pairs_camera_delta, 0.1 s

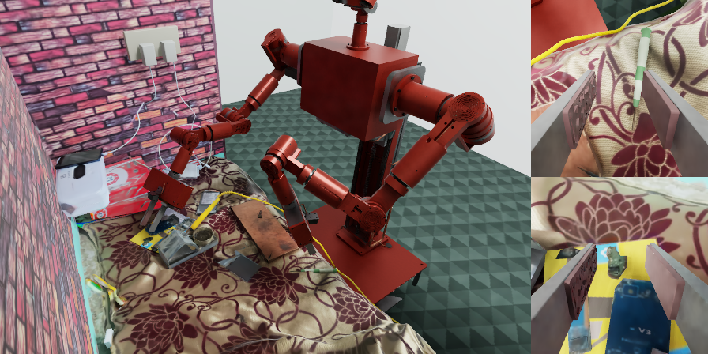R -373 152 1084, -44 90 -6, -78 -35 51, 38. L 126 195 969, 38 74 56, 16 55 -82, 36. Camera 793, 0 -83 -56

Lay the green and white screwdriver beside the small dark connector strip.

R: position x=+0 y=+0 z=+0 grip=+1 | L: position x=+27 y=+43 z=+6 rotation rx=+0.8 ry=+5.8 rz=+1.3 grip=-1
